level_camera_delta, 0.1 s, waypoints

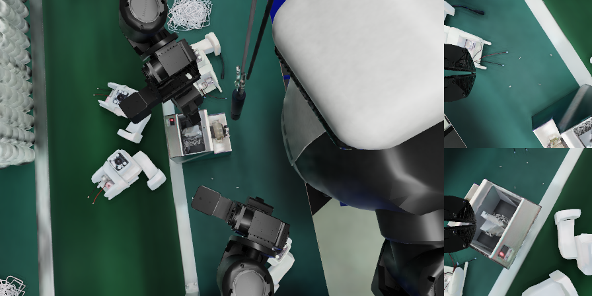R -82 708 198, 6 98 -17, -62 17 77, 2. L 66 712 -46, 0 100 6, 40 -6 91, 2. Camera 894, 0 99 17, 100 0 0

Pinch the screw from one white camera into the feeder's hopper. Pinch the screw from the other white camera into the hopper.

R501500485499509499498 L494499505499501501498
